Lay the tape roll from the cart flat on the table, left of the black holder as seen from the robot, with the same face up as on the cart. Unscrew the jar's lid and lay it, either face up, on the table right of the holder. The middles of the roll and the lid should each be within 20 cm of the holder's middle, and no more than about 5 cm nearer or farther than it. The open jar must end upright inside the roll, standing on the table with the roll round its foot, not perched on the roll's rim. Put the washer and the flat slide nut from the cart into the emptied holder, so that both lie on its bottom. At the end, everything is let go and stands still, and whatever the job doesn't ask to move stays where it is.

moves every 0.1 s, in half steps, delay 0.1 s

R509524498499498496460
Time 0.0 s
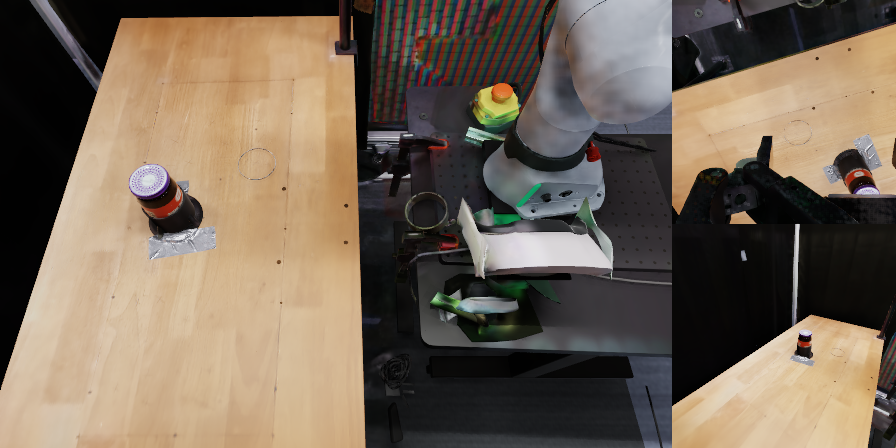C563 R512582365491600501470498405087e637529356

R516550495500496490460
R531590492498492481460
R540622487498488474462
R548652484496484468472
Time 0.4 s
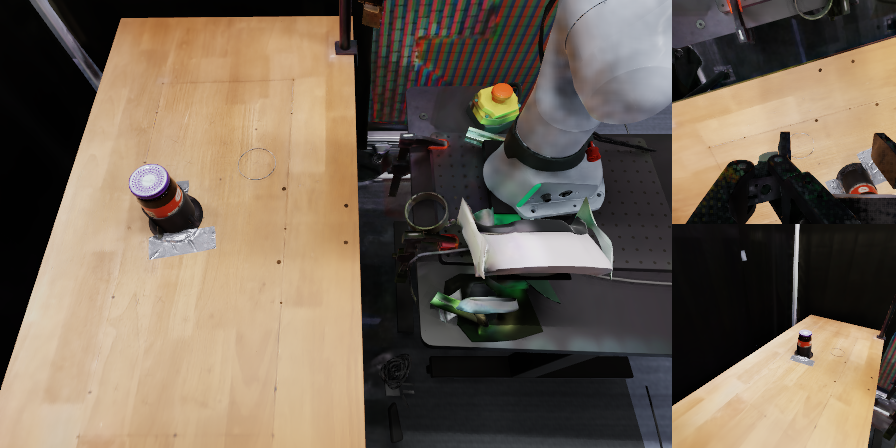C563 R515589364497600500471499404058e636528357

R551670482496484465482
R553682480494482465491
R556686478494482465500
R556686478492482463500
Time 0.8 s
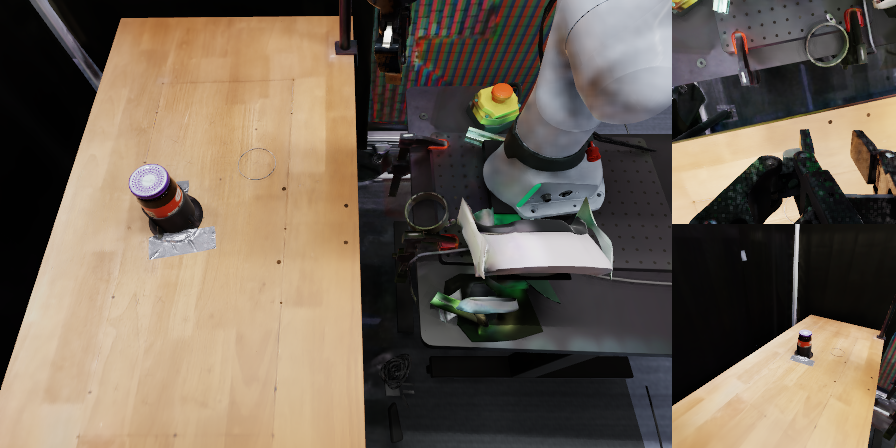C563 R523613363515599499478503403035e630524359

R558684477491484464500
R556684475488484464500
R555686476488486464500
R553684478490488467500
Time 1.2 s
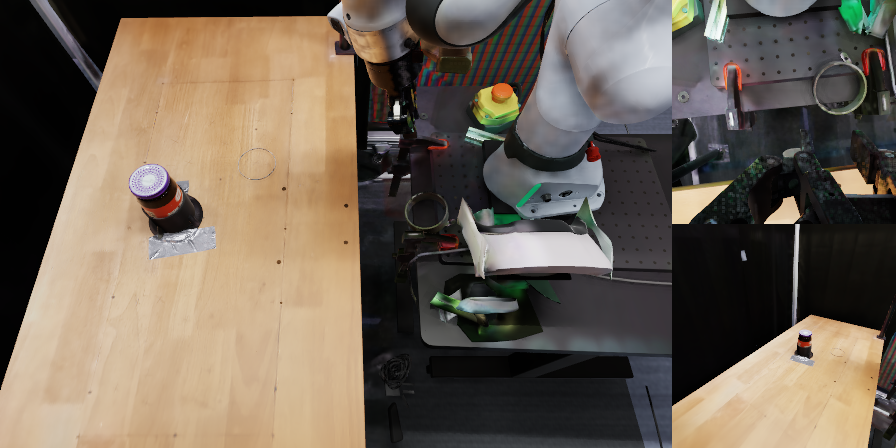C563 R533640360532595498486503401034e614518361

R553684478490490470500
R546664481492492479500
R540644483494496485500
R528610487496498491500
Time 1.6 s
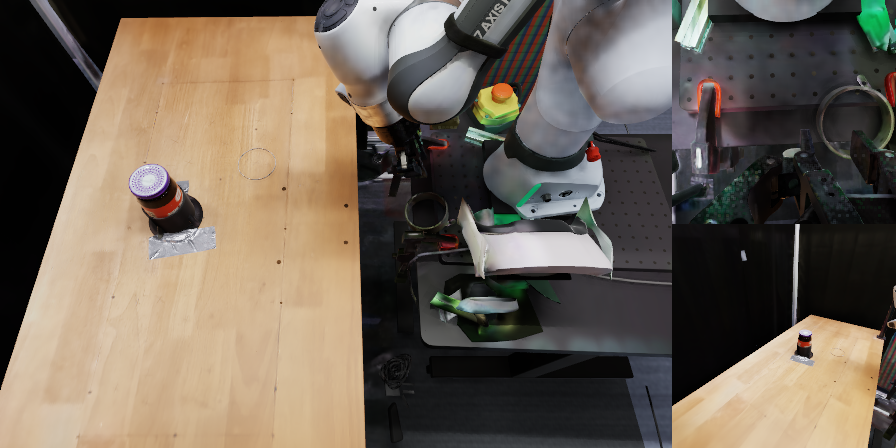C563 R541666359544590497491501400034e587514361

R520586487
R509552488
R502526489
R494508489
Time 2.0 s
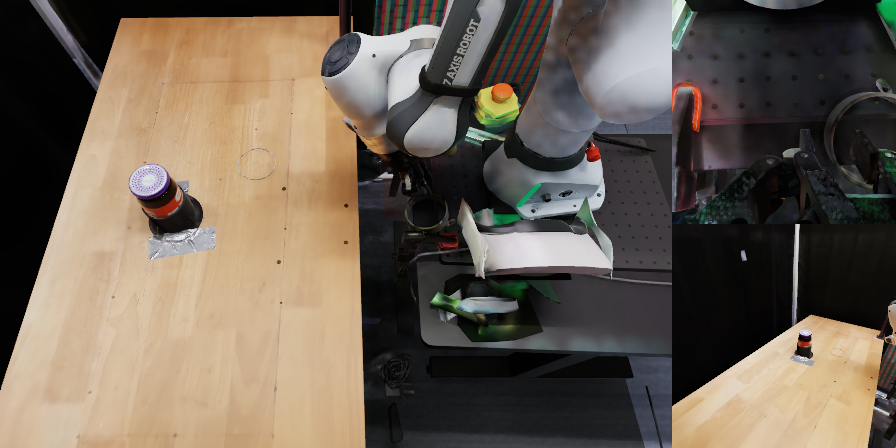C563 R545678358548588497491501400034e569516361

R490500490
R488496491
R490498490
R492498493
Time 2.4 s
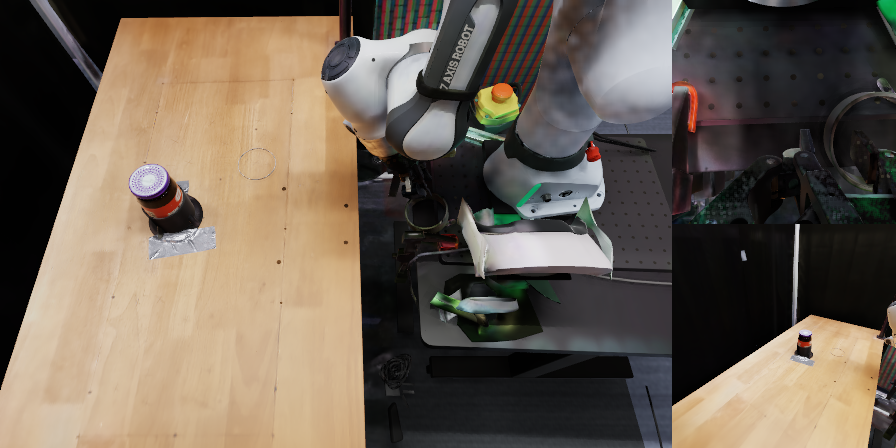C563 R545679358548588496491501400034e567516361

R496498495
hold
hold
hold
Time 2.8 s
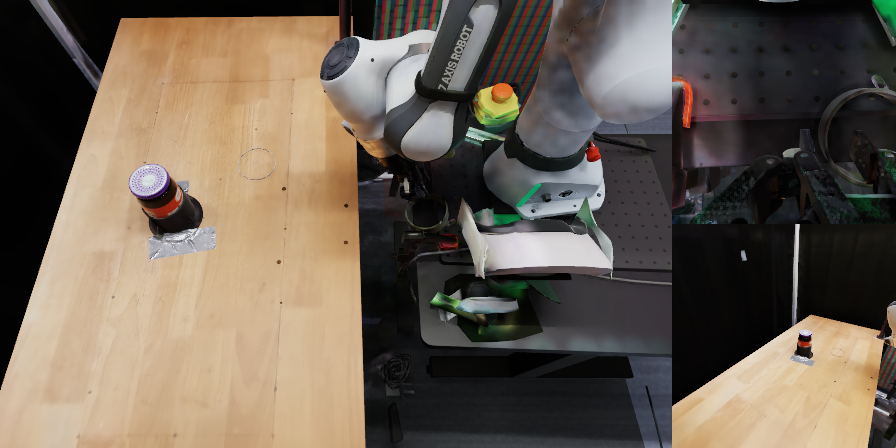C563 R544679357547588496492500400034e567516361

hold
R503504500
R503510500
R506514501
R510520500
R513526500
R516528501
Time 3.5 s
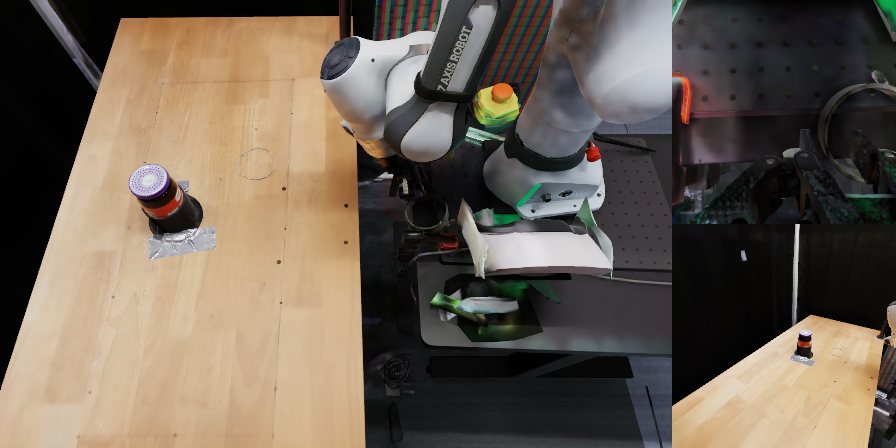C563 R543680357546589496491500400034e566517361

R517530500
R517530500
R517530500
R514524499
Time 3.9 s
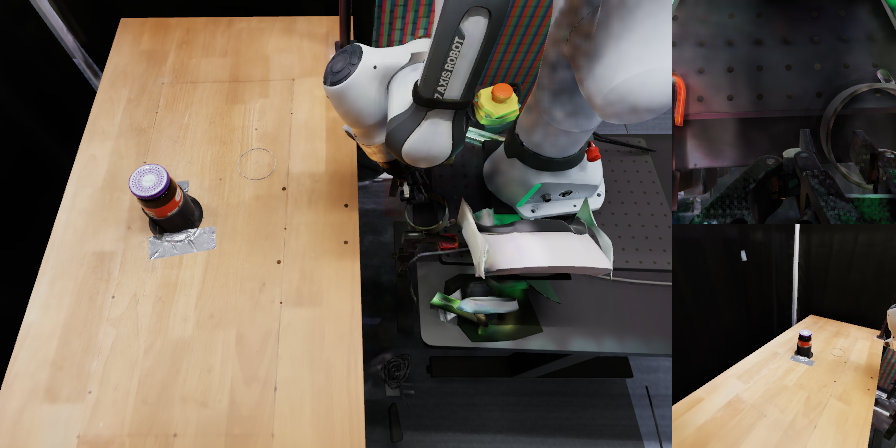C563 R544683357546589496491500400034e563518361

R513518500
R510512500
R510510500
R507508500
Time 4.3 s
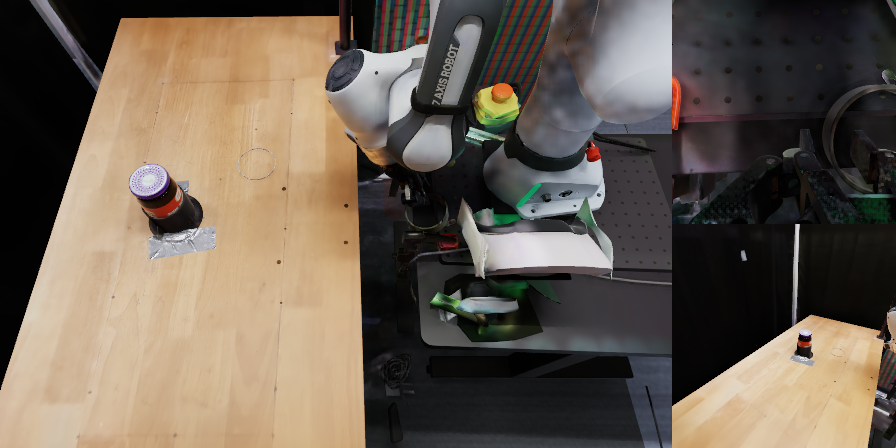C563 R545685357546588496491500400034e560519361

R507508500
R507506500
R506504501
R504502499
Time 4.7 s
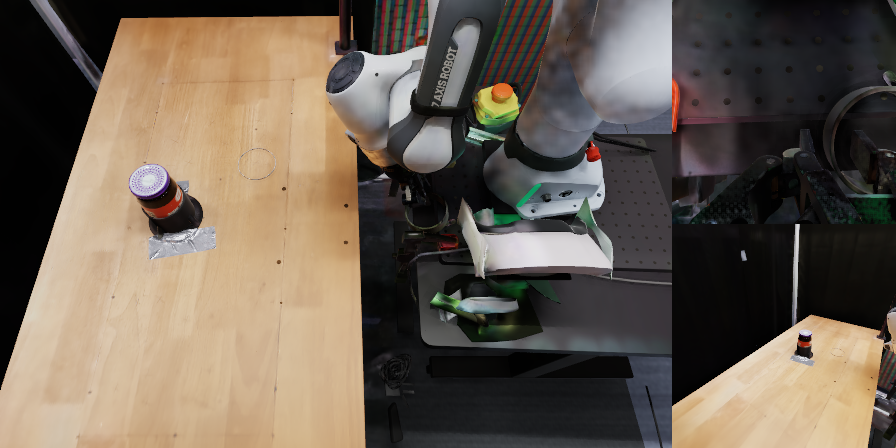C563 R545685357547588496491500400034e559519361

R503500500
hold
hold
hold
R500500500500500500465
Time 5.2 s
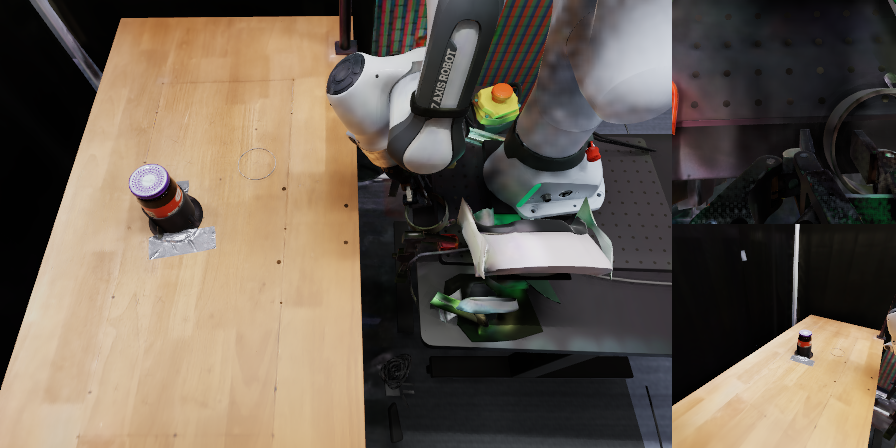C563 R546686357547588496491500400034e559519361

R500500500500500500465
R500500500500500500469
R500500500500500500480
R500500500500500500490
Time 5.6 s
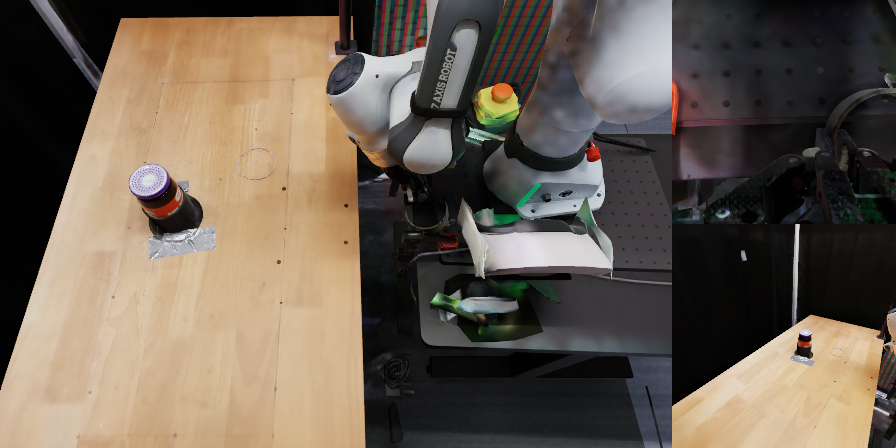C563 R546686357547588496492500400007e559519361

R500500500500500500495
R493476500500500500495
R487452502500500500495
R467416500501502502495
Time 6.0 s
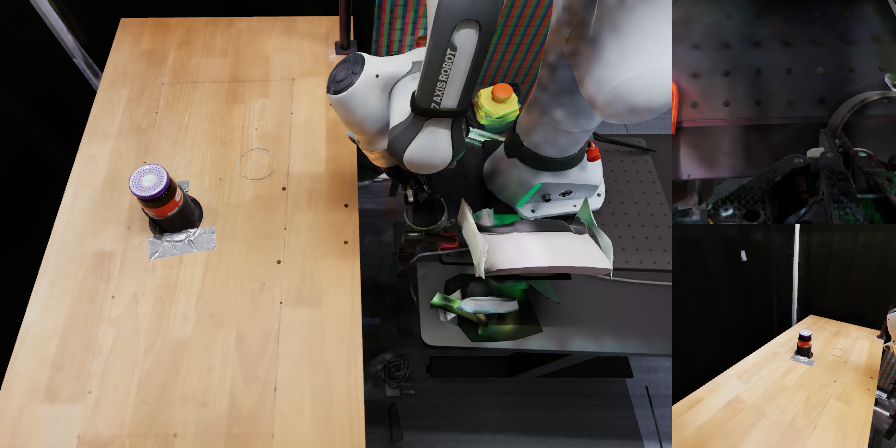C563 R546685357547588496492500400004e560519361

R449382498
R408376484505512506495
R377380473508520511495
R353412458511530512495
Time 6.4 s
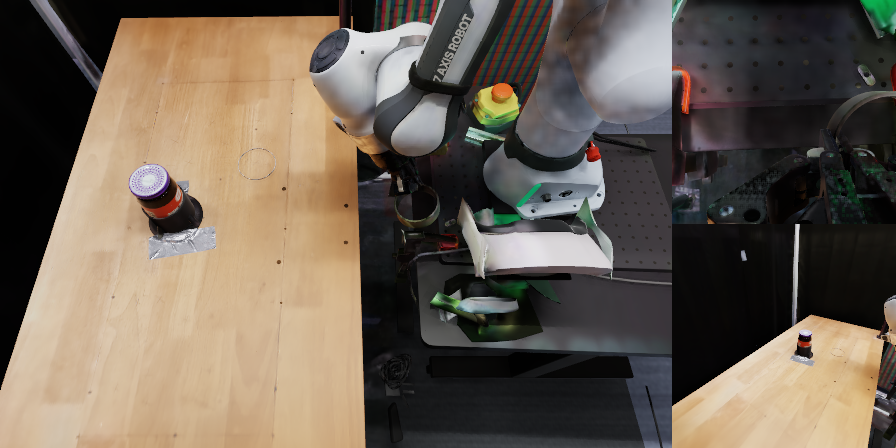C563 R537674355546589494490499401004e570516361

R342444443513536510495
R339470436512540506495
R335488434512540503495
R332500433511542502495
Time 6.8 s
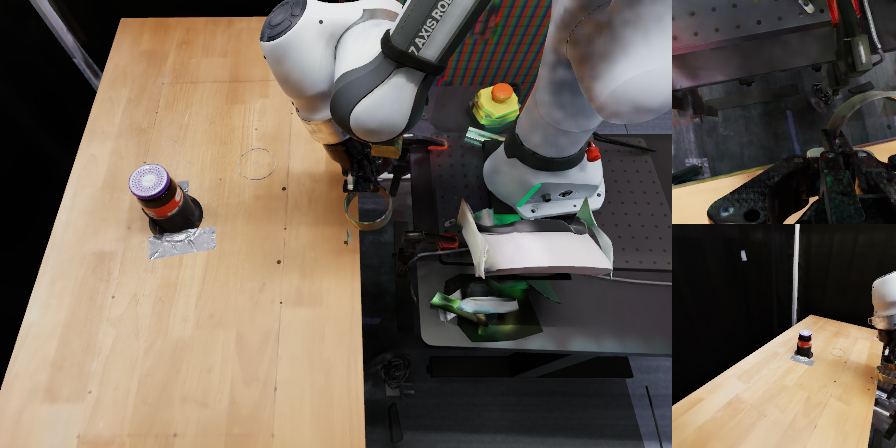C563 R515664347535593492475501403004e573515360

R328506434510544500495
R325508434508544501495
R322508433508544501495
R321508435507544502495
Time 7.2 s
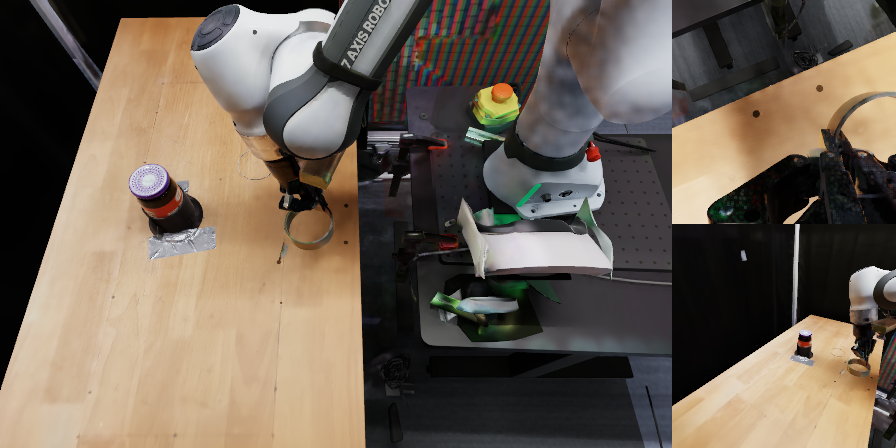C563 R491662337528595490457503410004e560519358

R321508435507544502495
R319510436506546501495
R320510437506546501495
R320512440504546499495
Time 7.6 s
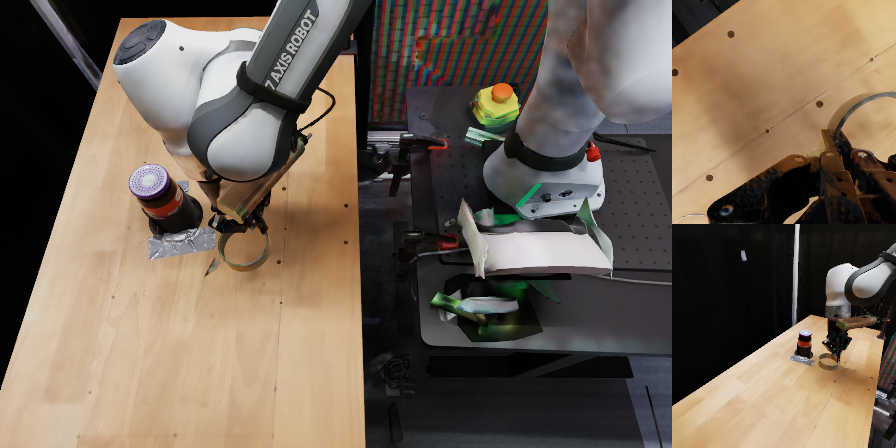C563 R466661327520597486440501420004e546526356

R320512443504544499495
R330542450504542499495
R339572456504540499495
R382606473505530496495
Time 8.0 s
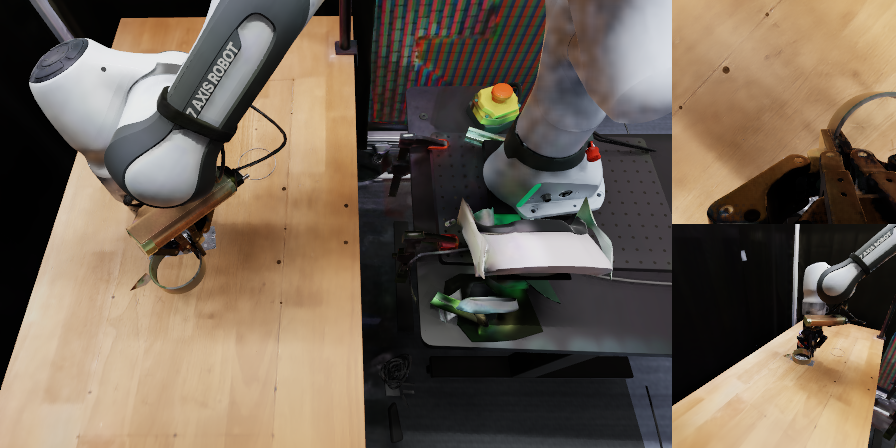C563 R442662316513598483425498433004e534537353

R419626488504522495495
R450618503504514495495
R464598512503510498495
R474560515503508498495
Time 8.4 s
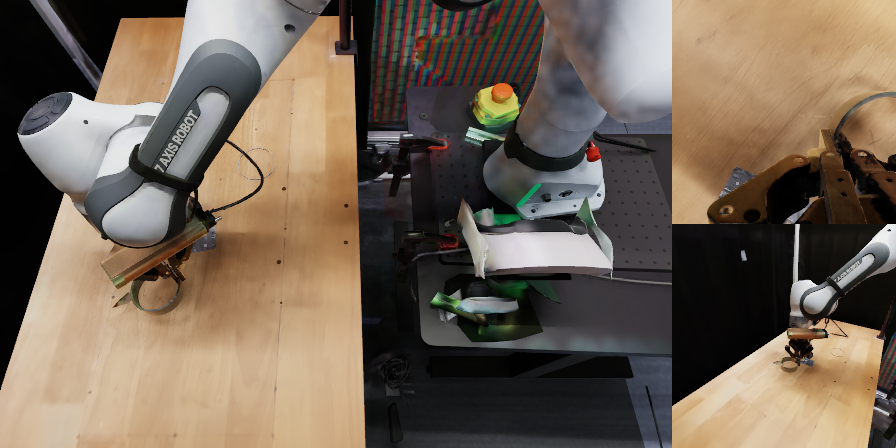C563 R432677312512597481420499440004e523550350

R478528514504508499495
R481510514504506499495
R484502515504506499495
R488504517503506498495
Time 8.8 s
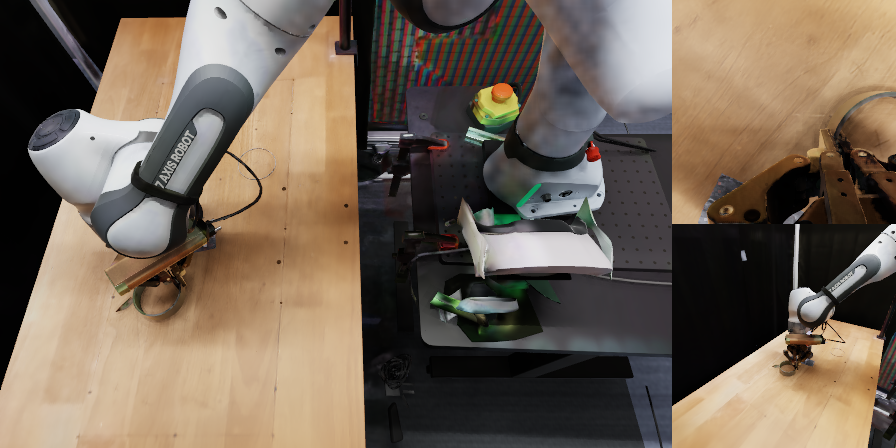C563 R431682312512597481420498440004e520554349

R490508517505506496495
R495510516505506496495
R498510511505504496495
R501506504
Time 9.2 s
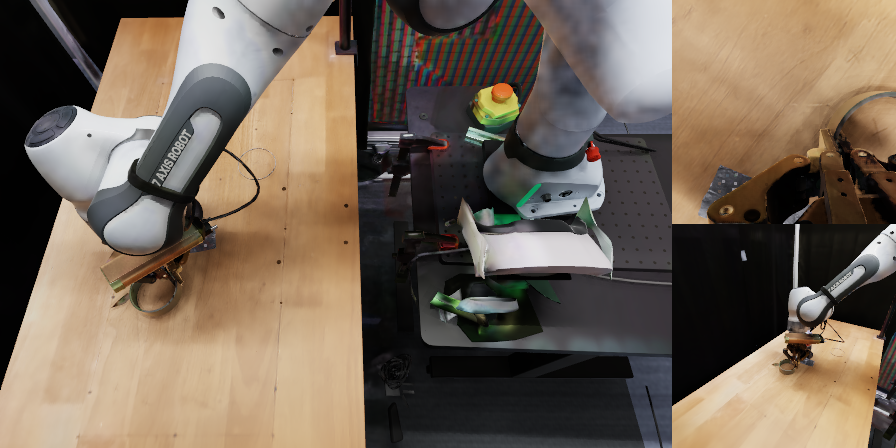C563 R429682313511598482418499442004e520555349

hold
hold
hold
R501498504
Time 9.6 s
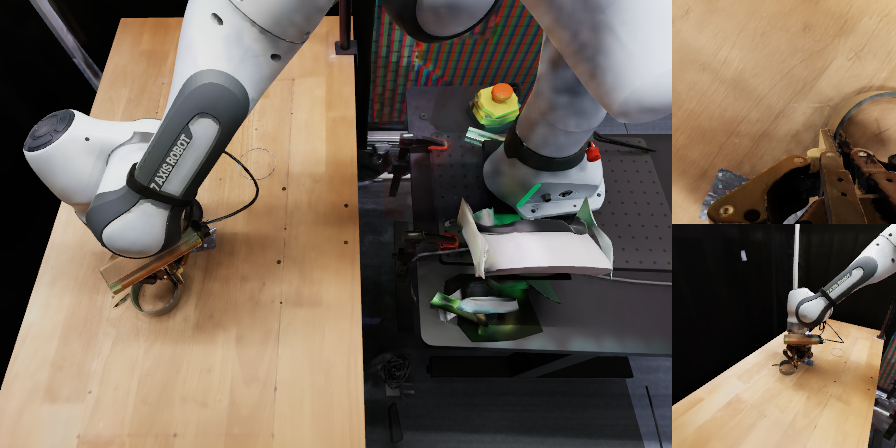C563 R429683313512598483418500443004e520556349

R501498504
R502500503
hold
hold
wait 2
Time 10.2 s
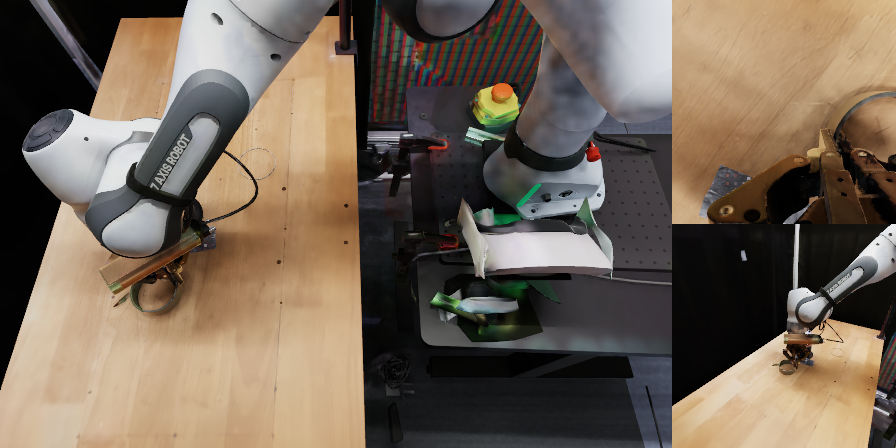C563 R429683314512598483418500443004e520556349

R503500500500500500540
R503500500500500500540
R503476500501500502540
R503450500505500504540
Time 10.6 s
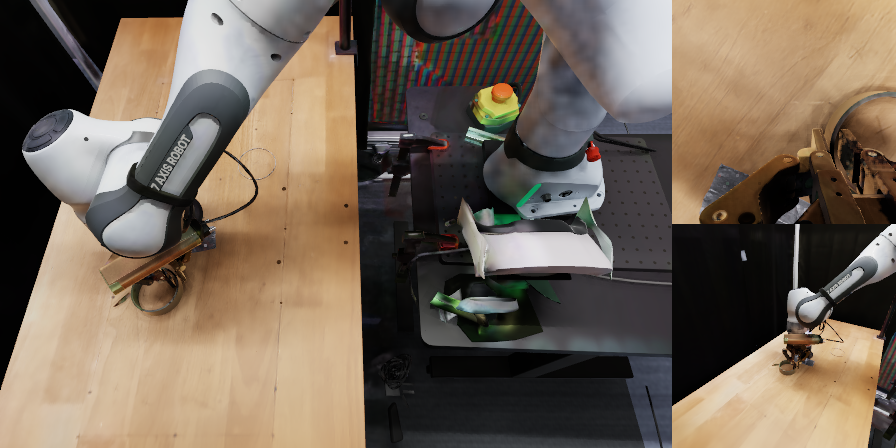C563 R429683314512598483418501442021e520555349

R503408500512500509540
R506372501516500511540
R509340508520500513540
R516322518521500514533
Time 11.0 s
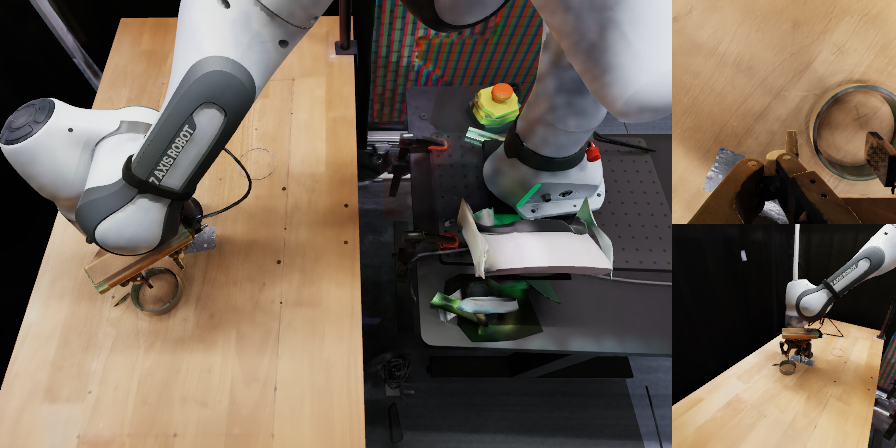C563 R426672313508599488418500442058e523551348

R511340562520500513524
R505366604516500511514
R497420645510500507505
R487464670505500504500
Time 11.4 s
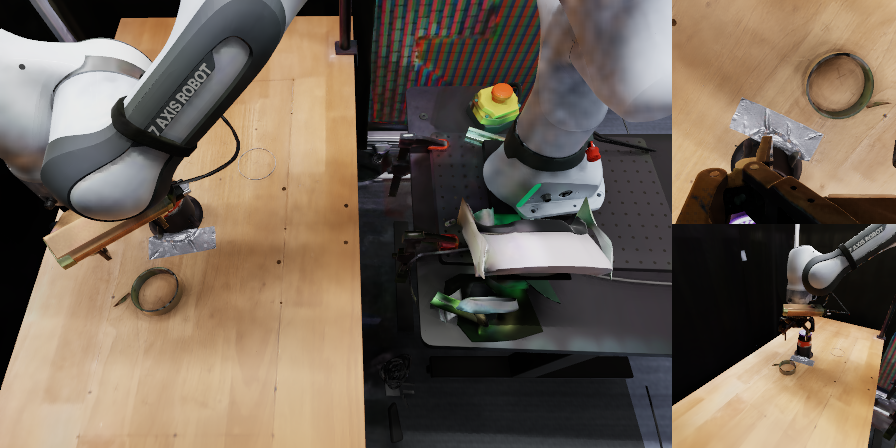C563 R424649321501600498418500443087e532540348

R488516657
R488550637499494498500
R493566580497494500500
R491572534496492501500
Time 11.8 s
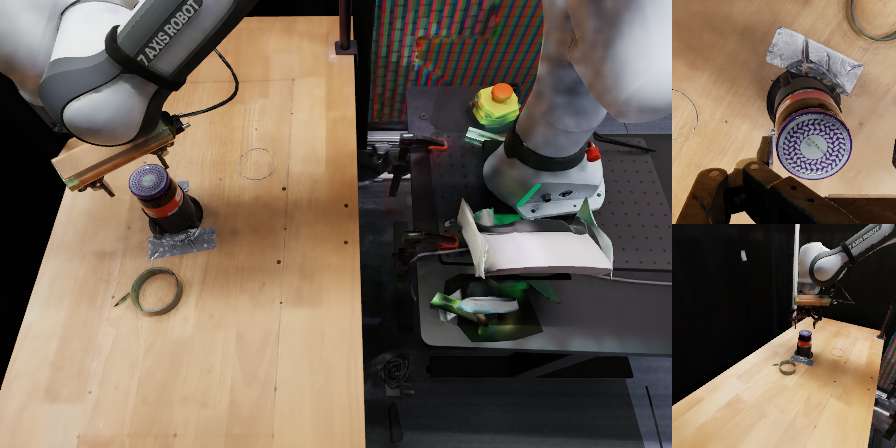C563 R422648345501600502417502445087e532538354

R493556500495492504500
R494536489495492504500
R493516488495494504500
R494504489495494504500
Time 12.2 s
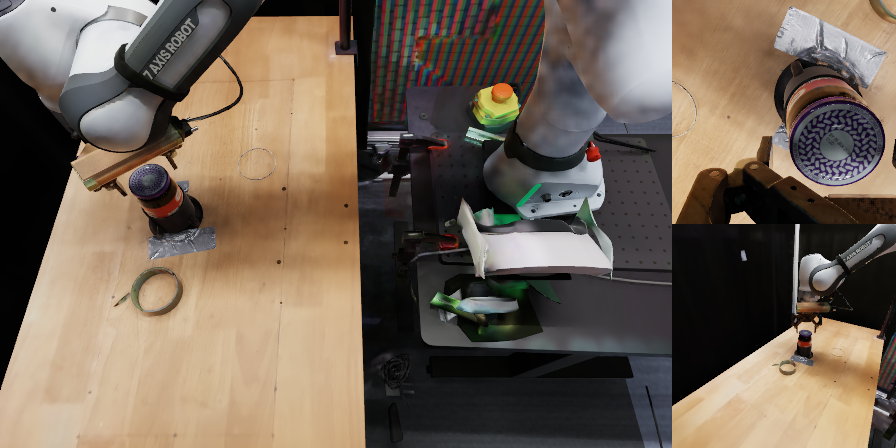C563 R422656348502600502417503445087e529540355

R493500490495494504500
R493500490495494504500
R496502491495494504500
R498502494494496502500
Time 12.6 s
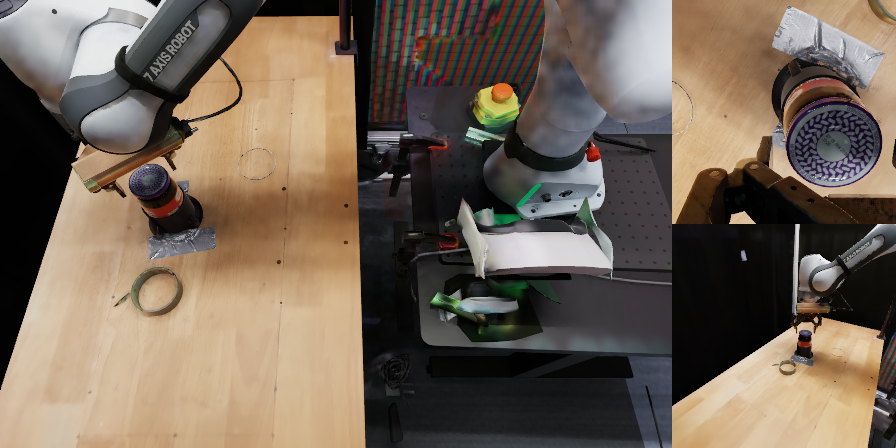C563 R421656348501600502418502443087e529541355

R501502494
R503502498
R503502500
R502502503
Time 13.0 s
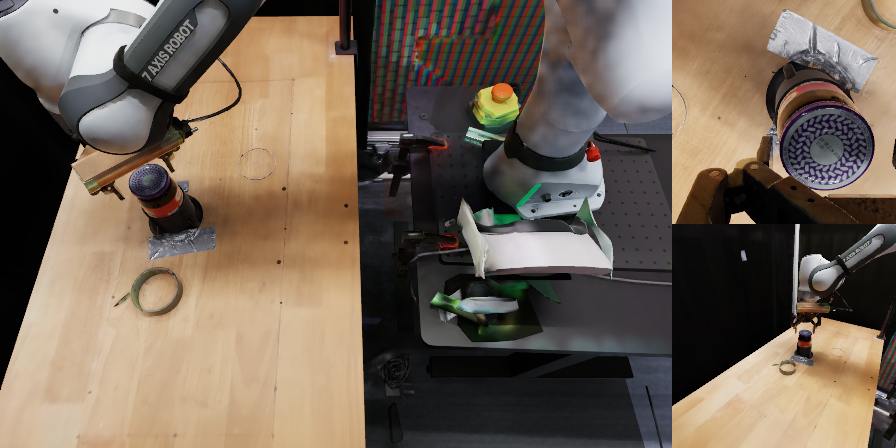C563 R421656347500600500419500442087e529541355

hold
hold
hold
hold
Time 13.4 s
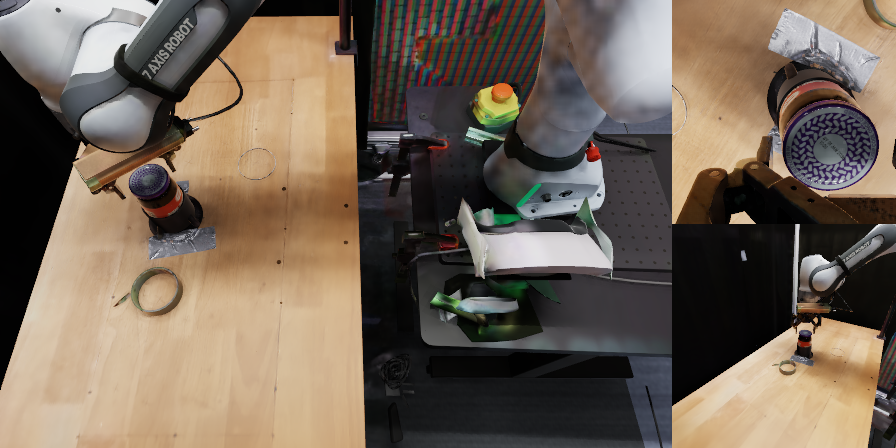C563 R421656347500600499419500442087e529541355

hold
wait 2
R503496500501500502460
R506494501501500502460
R507496502500500500460
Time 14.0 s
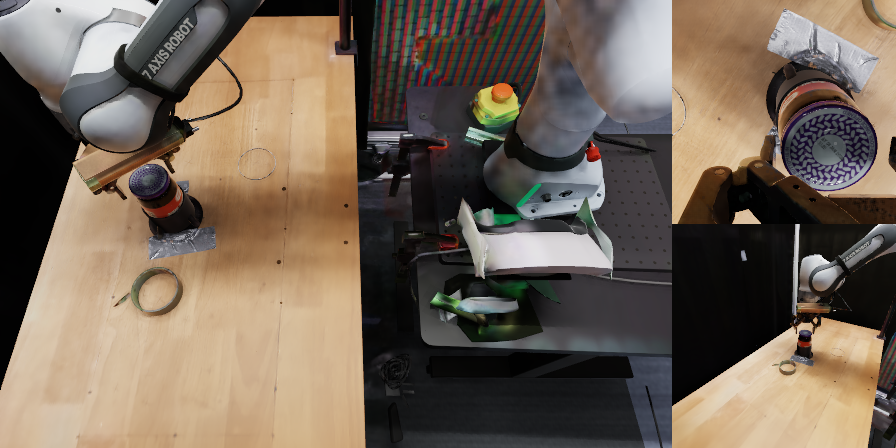C563 R421656347500600499419500442078e529541355

R507496502502500499460
R506502501502500499460
R506510501502500499460
R506510501502466499460
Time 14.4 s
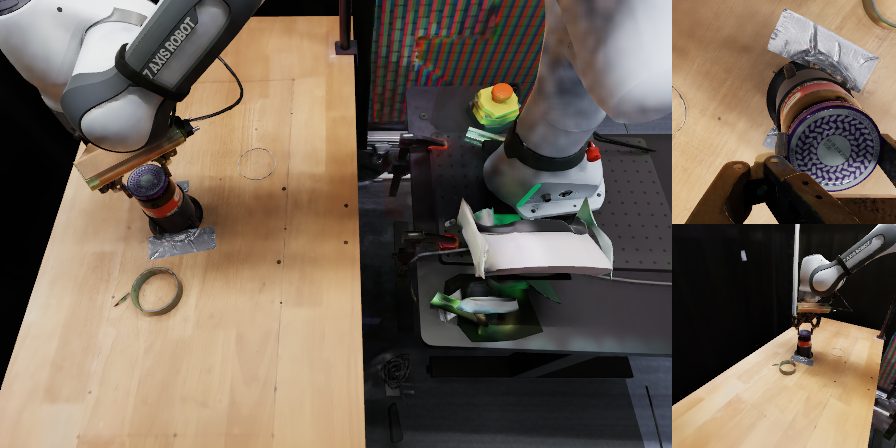C563 R421656347500600499419499442067e529540356

R506510501502434499490
R506510501502394499490
R506510501503366500490
R506508501503350500490
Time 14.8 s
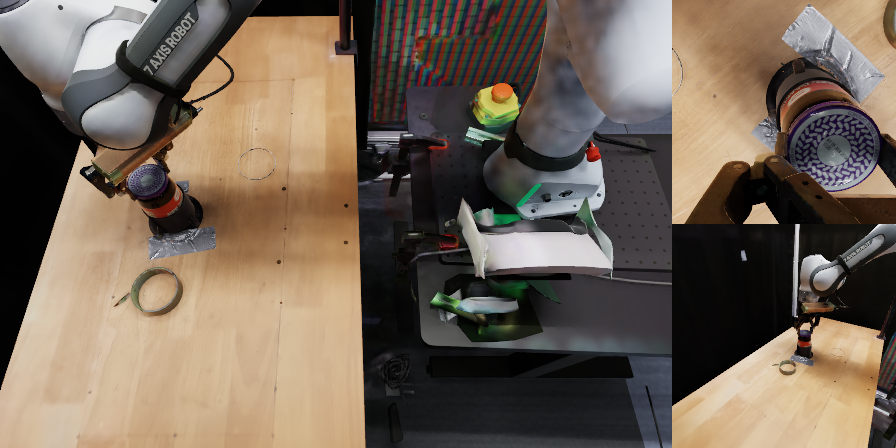C563 R421656347500600498443498418067e529540357

R506508501503342500490
R506508501504340502490
R503508500506340501490
R503508500506352501490
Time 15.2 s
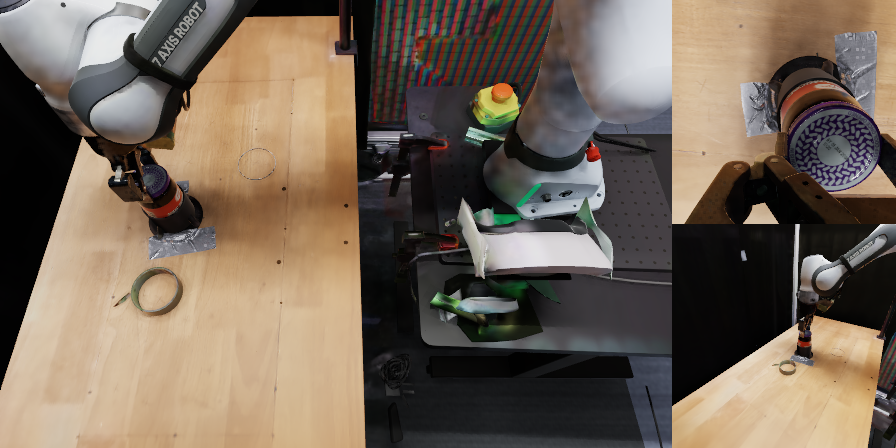C563 R422656347500600498518498402067e529540362

R501506502506364501490
R501498504504408499490
R501490504504448499490
R501480504504476499490
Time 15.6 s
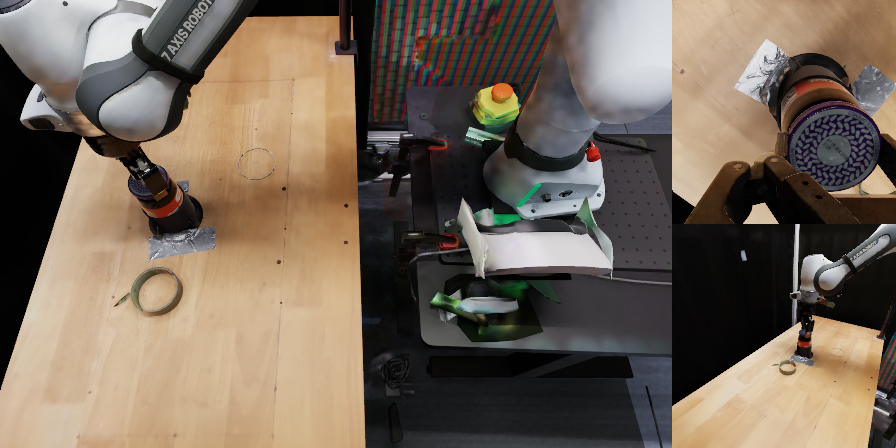C563 R422655347500600498572499430067e529540365

R502470506506488498490
R500464507506494498490
R500462507506496498490
R500470507506498498490
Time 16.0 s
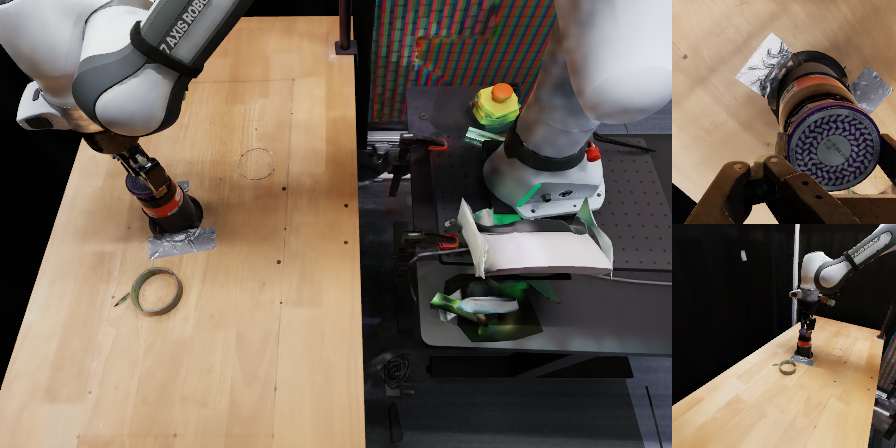C563 R422653346499600497576499435067e530539365

R501480512506498498490
R501488514506498498490
R501494514506498498490
R501494514505500496490
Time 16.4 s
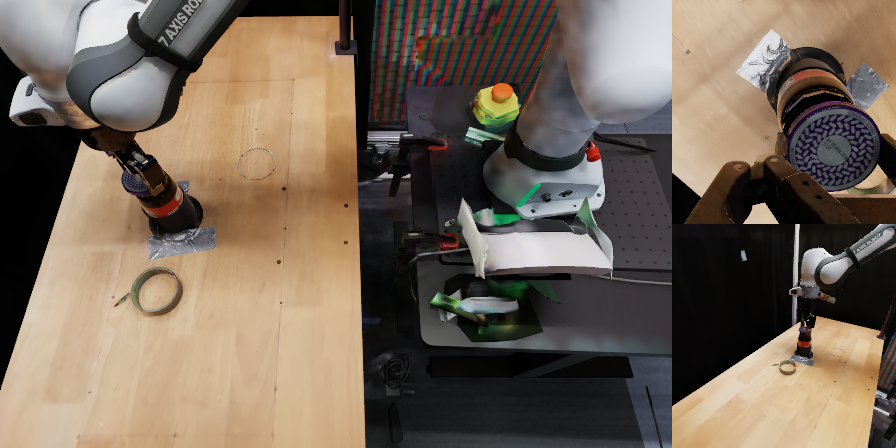C563 R422651345499600497577499436067e531538365

R501494514505500496490
R501494514506500498490
R496494511
R496496505
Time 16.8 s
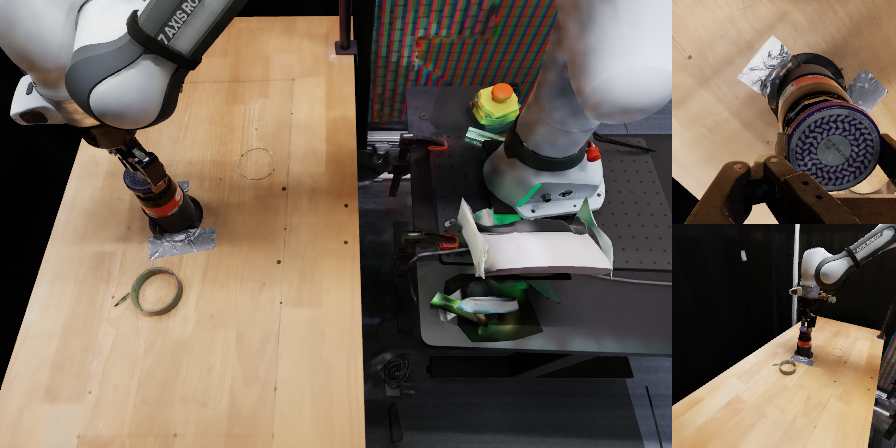C563 R422650347500600499577499436067e531538365

hold
hold
hold
hold
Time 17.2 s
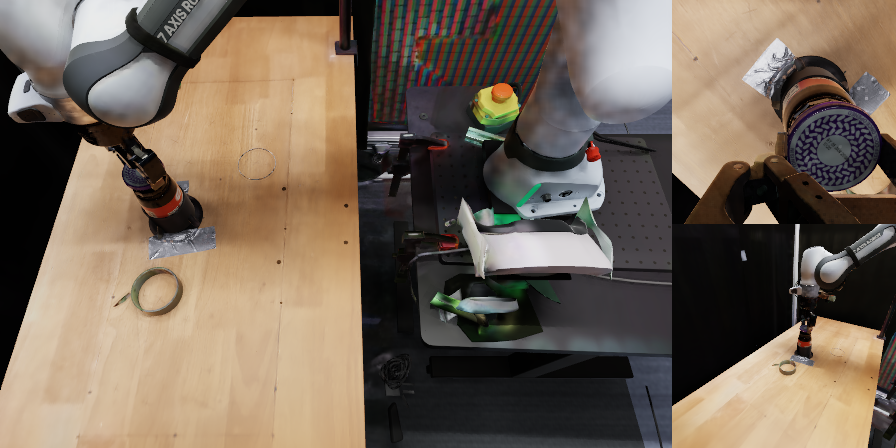C563 R422650347500600500577500437067e531538365

hold
hold
hold
hold
hold
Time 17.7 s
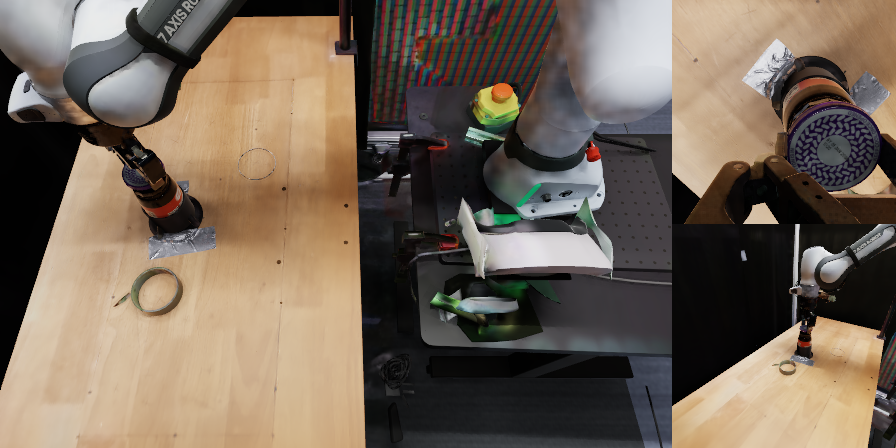C563 R422650347500600500577500436067e531538365

hold
hold
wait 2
R501502524
R503500548
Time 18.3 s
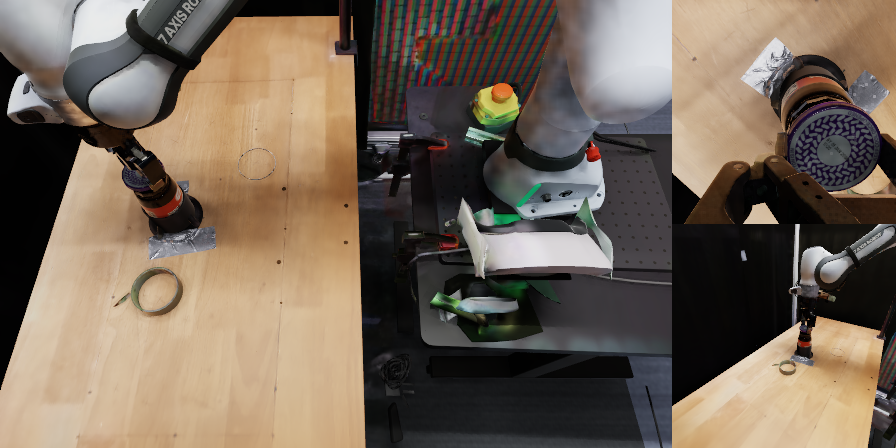C563 R422650347500600500577500436067e531538365

R506498585
R509494616
R515500644
R522506659497494500490
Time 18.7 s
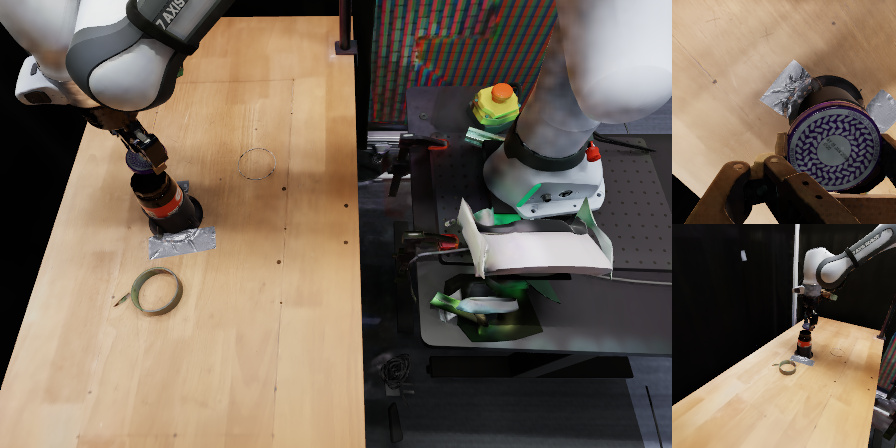C563 R421650358500600501575501434067e531538368

R524548635496494501490
R522590603496494501490
R516632551494494502490
R506662515494494502490
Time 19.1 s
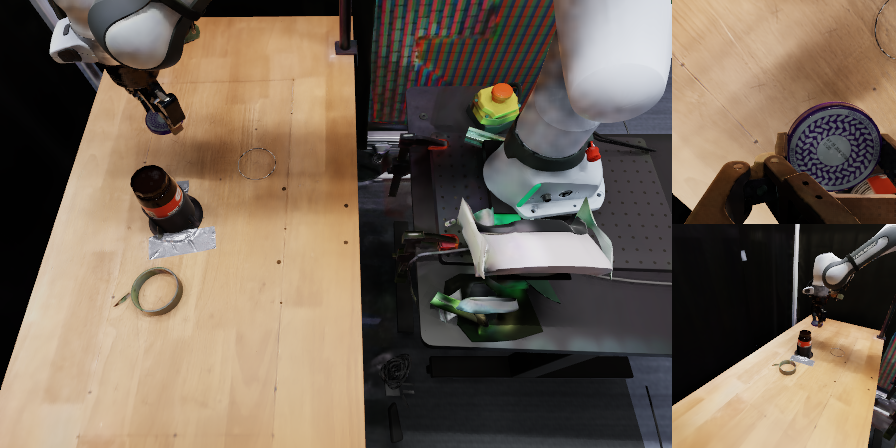C563 R424656380502600502575500434067e531540374

R500658497495494504490
R496640495496494505490
R492604499498494504490
R491574502499496506490
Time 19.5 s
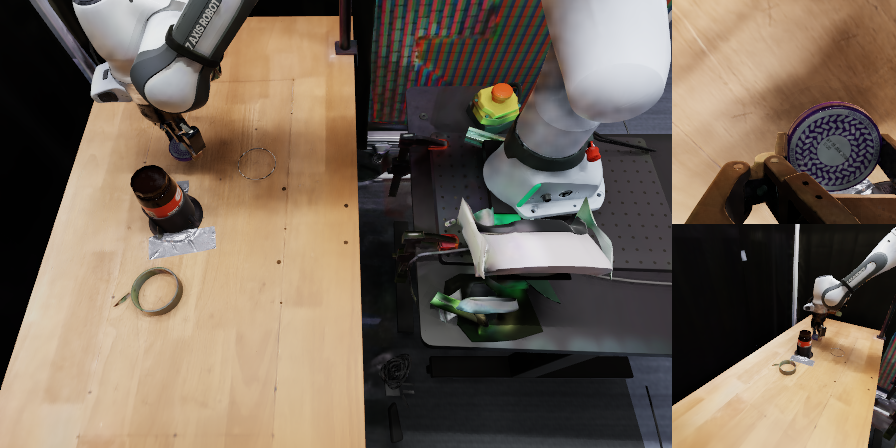C563 R426679381502600500576498435067e524548377

R487538502501496504490
R484516505501496504490
R484502505
R485498504
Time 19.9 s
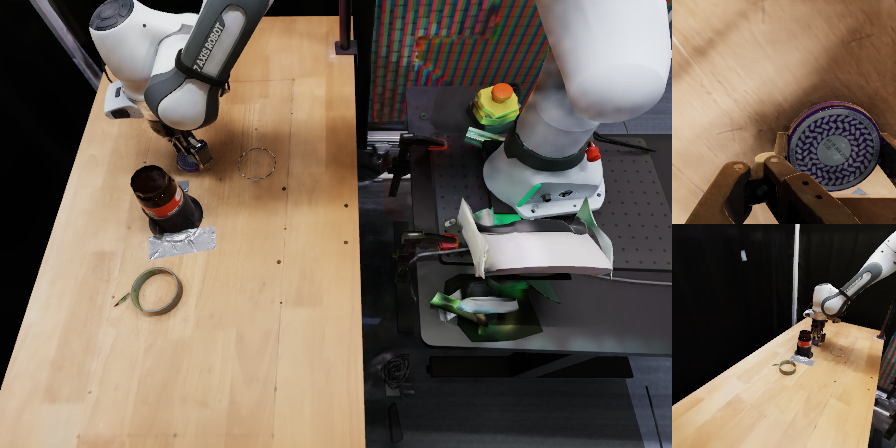C563 R426686380502600500576498435067e522552378

R488500504
R491502504
R492504503
R494504502
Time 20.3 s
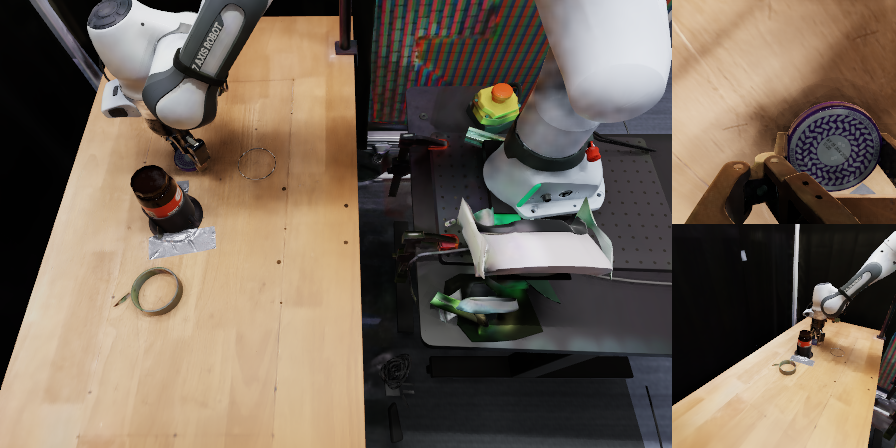C563 R425685381502600500576499436067e521552377

R496504501
R497502500
hold
hold
